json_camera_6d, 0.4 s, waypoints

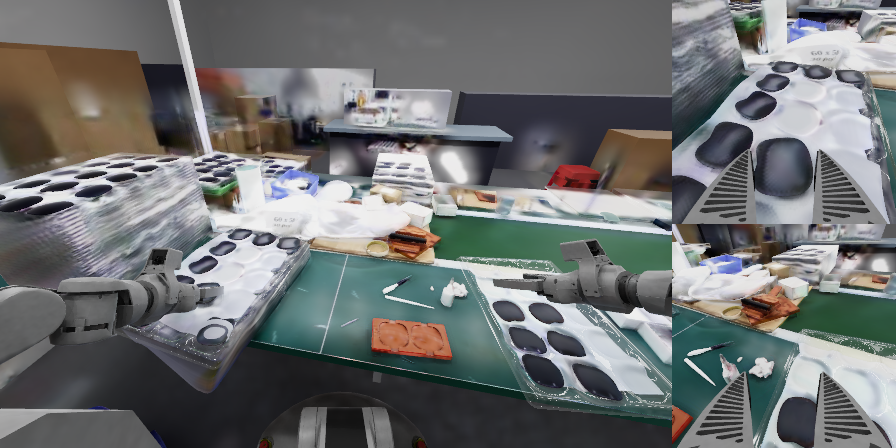R 470 149 719, -26 13 96, 96 -8 27, 91. L -347 173 708, -1 17 99, 100 1 1, 82. Base. Camera 613, 0 -87 -50
{"right": {"position": [0.470, 0.149, 0.719], "rotation": [-0.116, -0.988, 0.101, 0.960, -0.085, 0.267], "gripper": 0.091}, "left": {"position": [-0.347, 0.173, 0.708], "rotation": [0.004, -0.985, 0.171, 1.000, 0.005, 0.009], "gripper": 0.082}, "base": [0.000, 0.000, 0.000]}

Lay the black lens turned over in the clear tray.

{"right": {"position": [0.470, 0.149, 0.719], "rotation": [-0.115, -0.988, 0.101, 0.960, -0.085, 0.267], "gripper": 0.092}, "left": {"position": [-0.347, 0.178, 0.710], "rotation": [0.003, -0.985, 0.174, 1.000, 0.005, 0.009], "gripper": 0.062}, "base": [0.000, 0.000, -0.001]}
